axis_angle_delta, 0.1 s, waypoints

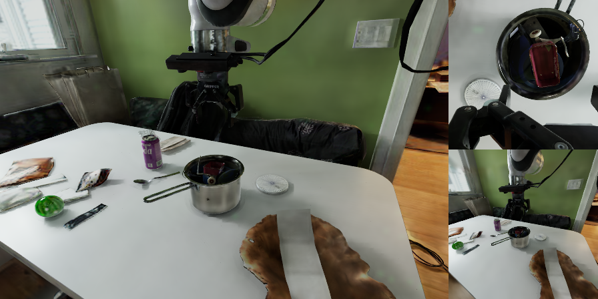R 696 235 237, -1 0 -100, 90 44 0, 87. Camera 242 575 434, 70 -57 -43, -64 -77 -3

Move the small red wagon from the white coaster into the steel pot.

position: 0.3 0.1 0.2; rotation: -0.86 0.35 0.36 0.3; gripper: 8.8
